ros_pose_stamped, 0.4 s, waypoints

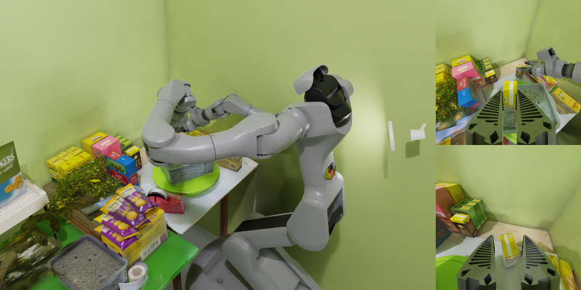R 761 -163 143, 79 16 -59, 20 -98 0, 79. L 588 38 318, 54 -30 -79, -48 -88 0, 35. Camera -368 1018 1163, 48 -67 -56, -81 -58 0
right_pose: {position: {x: 0.7609, y: -0.1628, z: 0.1432}, orientation: {x: -0.887, y: -0.089, z: -0.450, w: 0.046}}
right_gripper: {position: 0.0794}
left_pose: {position: {x: 0.5885, y: 0.0383, z: 0.3178}, orientation: {x: 0.916, y: -0.232, z: 0.317, w: 0.083}}
left_gripper: {position: 0.0350}

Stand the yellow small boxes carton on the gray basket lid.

right_pose: {position: {x: 0.7612, y: -0.1632, z: 0.1364}, orientation: {x: -0.887, y: -0.088, z: -0.451, w: 0.046}}
right_gripper: {position: 0.0798}
left_pose: {position: {x: 0.5857, y: 0.0352, z: 0.2964}, orientation: {x: 0.906, y: -0.241, z: 0.342, w: 0.060}}
left_gripper: {position: 0.0295}
